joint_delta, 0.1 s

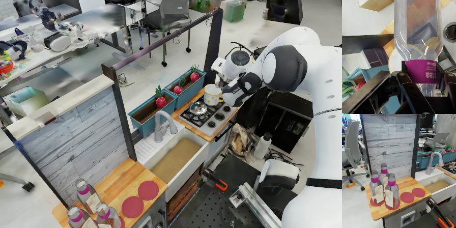R joints -50 58 3 -84 -42 176 -62, 586 -578 193, 36 -44 -82, -69 47 -56, 40. Camera 153 295 919, 48 -52 -71, -74 -68 0

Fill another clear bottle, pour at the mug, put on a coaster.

R565601430661503467537460
